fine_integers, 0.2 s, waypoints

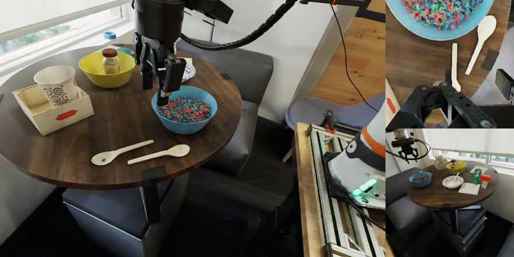R 538 200 153, 6 6 -100, -82 57 -1, 61. Camera 371 508 379, 19 -72 -67, -94 -34 10
53820,20030,15348,-14217,27097,441,6062

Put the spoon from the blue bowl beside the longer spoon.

53488,20200,15685,-14299,27278,481,6018
